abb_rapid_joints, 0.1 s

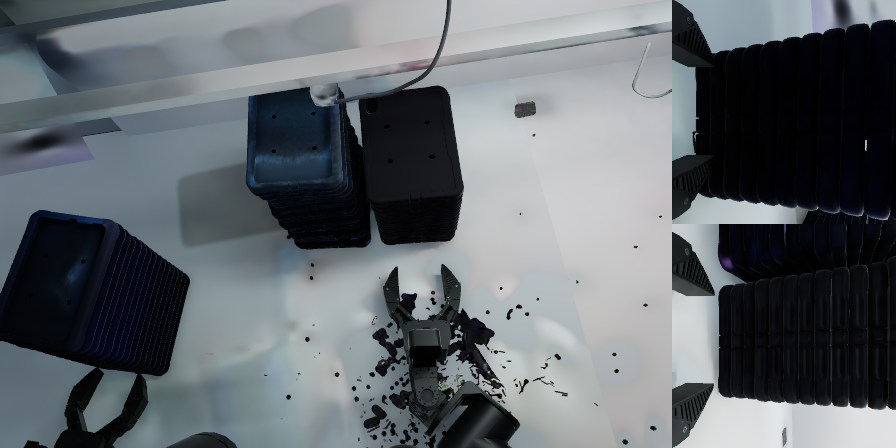R joints -14 -16 71 -89 -24 -4 -43, 426 122 24, 89 39 -23, 40 -91 0, 82. L joints 71 29 9 -72 71 -62 -32, 32 582 15, 91 24 -32, 26 -97 0, 82. Camera 135 55 960, 31 25 -92, 39 -92 -12
T_ROB_R: MoveAbsJ [-14.5,-15.6,70.8,-89.3,-23.6,-4.0,-43.2], vmax, fine, tool0;
T_ROB_R: g_MoveTo 82.0;
T_ROB_L: MoveAbsJ [70.5,29.0,9.0,-71.9,70.7,-62.4,-32.2], vmax, fine, tool0;
T_ROB_L: g_MoveTo 82.4;

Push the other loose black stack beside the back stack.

T_ROB_R: g_MoveTo 81.0;
T_ROB_L: MoveAbsJ [70.0,30.4,10.1,-71.9,72.0,-62.3,-33.9], vmax, fine, tool0;
T_ROB_L: g_MoveTo 80.5;
